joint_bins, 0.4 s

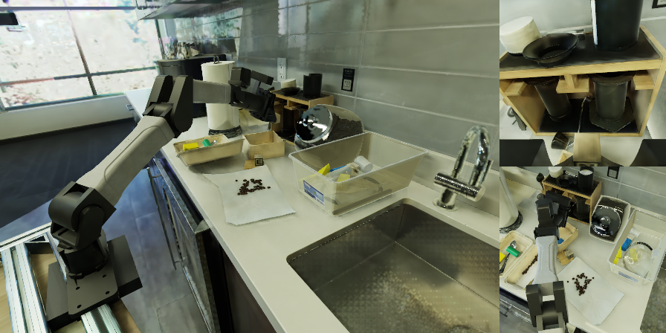R joints 28 158 144 -9 23 18, 657 294 132, 93 6 -36, 1 -99 -14, 26. Camera 73 -462 418, 47 76 -45, 83 -56 -6

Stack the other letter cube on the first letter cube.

107 100 85 130 51 80 0
